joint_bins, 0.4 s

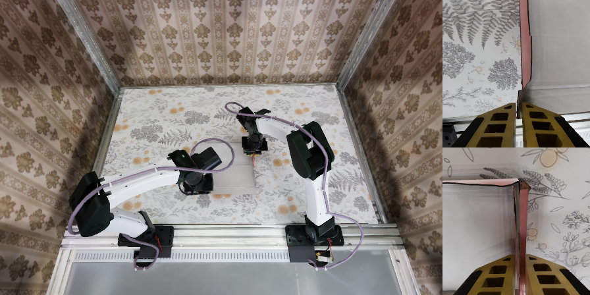R joints 31 120 86 -55 0 30, 336 -106 22, 0 0 -100, 0 -100 0, 5. L joints -55 79 56 -57 2 -58, 143 91 101, 6 -14 -99, 4 -99 14, 1. Camera -169 0 946, 50 3 -86, 0 -100 -3

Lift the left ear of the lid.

128 128 128 128 128 128 1 127 128 128 128 127 127 0
